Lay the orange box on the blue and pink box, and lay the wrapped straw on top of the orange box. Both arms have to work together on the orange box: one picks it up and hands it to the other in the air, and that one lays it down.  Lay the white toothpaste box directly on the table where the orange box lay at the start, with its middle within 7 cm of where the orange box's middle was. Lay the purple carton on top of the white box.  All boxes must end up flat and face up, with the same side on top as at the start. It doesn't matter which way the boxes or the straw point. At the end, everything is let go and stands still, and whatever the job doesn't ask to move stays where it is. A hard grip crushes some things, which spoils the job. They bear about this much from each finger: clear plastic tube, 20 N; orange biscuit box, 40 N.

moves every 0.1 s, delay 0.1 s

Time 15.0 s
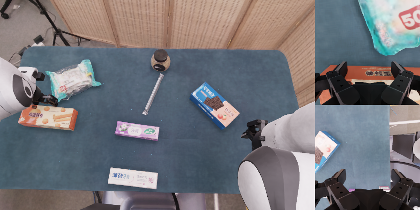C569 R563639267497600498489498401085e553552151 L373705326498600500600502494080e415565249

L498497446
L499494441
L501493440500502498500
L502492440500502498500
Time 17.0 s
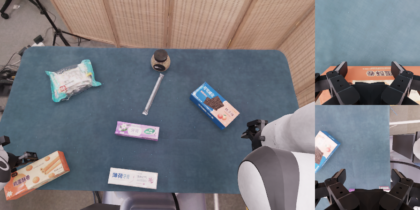C569 R563639267497600498489498401085e553552151 L367705260500600499587500549080e415549220

L507475496505499494500
L505466498506500490500
L503459493509501484505
L499454489512502480505
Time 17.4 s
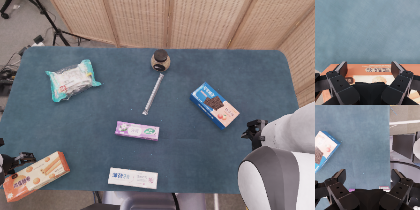C569 R563639267497600498489498401085e553552151 L367700260505600503585495552081e416547213

L495458482514503478500
L493464476515503477500
L492473470515504477500
L491480467515504477500
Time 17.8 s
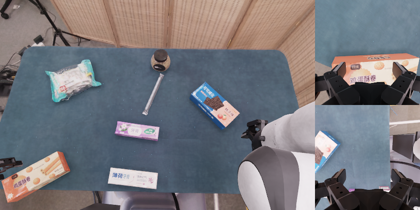C569 R563639267497600498489498401085e553552151 L364689254525596515581471551085e417545201

L490486465515504477500
L488490464514504477500
L486495464514504477500
L485498465513505477500
